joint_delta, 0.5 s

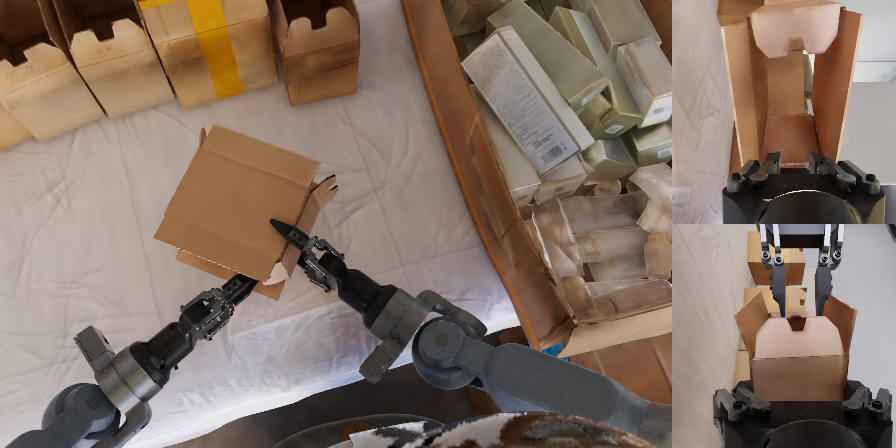R joints -56 59 -27 93 -67 -9 23, 421 78 168, 72 69 0, 0 0 100, 85. L joints 61 -30 22 -91 -118 16 46, 363 115 171, 53 -85 -1, 0 -1 100, 31. Camera 103 46 1071, 33 -6 -94, -17 -99 0

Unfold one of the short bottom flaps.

R500500500500500500500485 L523505507473507471498499
